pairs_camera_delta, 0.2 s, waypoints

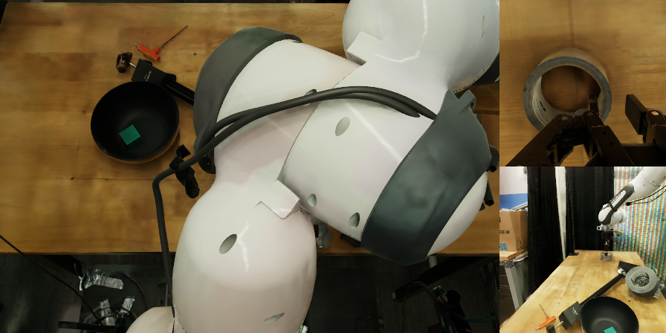R 363 -108 876, -1 41 91, -100 -4 1, 30. Camera 817, 0 -41 -91

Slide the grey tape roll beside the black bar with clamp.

position x=+1 y=+8 z=+26 rotation rx=+0.3 ry=+0.1 rz=-0.2
